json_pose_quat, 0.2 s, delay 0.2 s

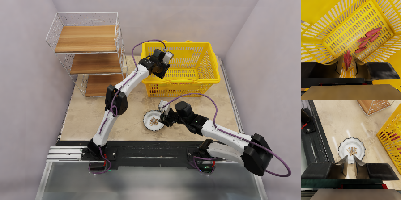R 178 -46 116, 33 79 -52, 92 -38 0, 21. L 486 -61 136, 52 -42 -74, -61 -79 2, 34. Camera -162 17 957, 48 -1 -88, 0 -100 1
{"right": {"position": [0.178, -0.046, 0.116], "rotation": [0.274, -0.724, -0.484, -0.408], "gripper": 0.021}, "left": {"position": [0.486, -0.061, 0.136], "rotation": [0.125, 0.884, -0.298, 0.339], "gripper": 0.034}}

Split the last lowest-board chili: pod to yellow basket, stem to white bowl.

{"right": {"position": [0.176, -0.053, 0.127], "rotation": [0.282, -0.719, -0.479, -0.417], "gripper": 0.022}, "left": {"position": [0.467, -0.055, 0.215], "rotation": [0.155, 0.857, -0.285, 0.401]}}
